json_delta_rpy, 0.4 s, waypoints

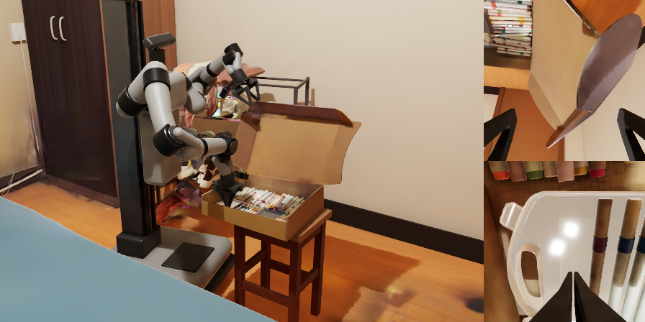R 276 -52 23, 0 3 -100, 96 -28 -1, 2. L 279 236 358, 57 -3 -82, 4 100 -1, 89. Camera 894 -1666 829, -31 89 -34, 94 33 0

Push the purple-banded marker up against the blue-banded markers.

{"right": {"position": {"x": 5.0, "y": -0.9, "z": 0.9}, "rotation": {"roll": 0.2, "pitch": 0.1, "yaw": -0.2}, "grip": 0.03}}
